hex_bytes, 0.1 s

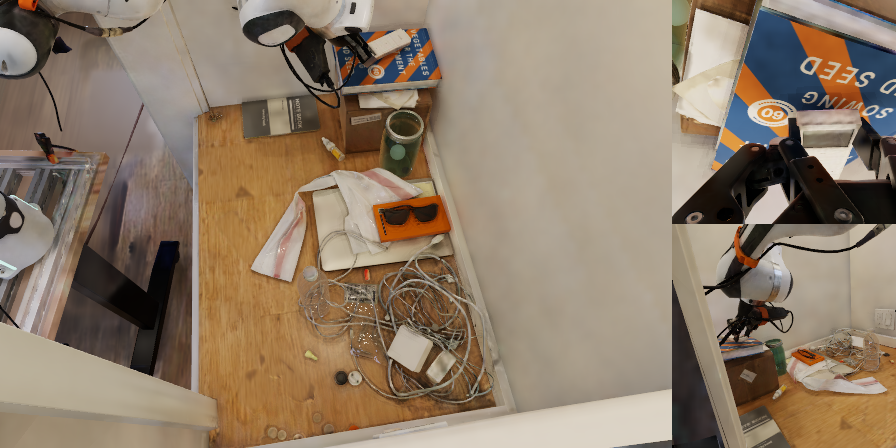R 70 699 791, 44 82 35, -49 -11 86, 43. Camera 946, 0 89 45, 100 0 0

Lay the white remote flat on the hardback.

806803805800800800F4A
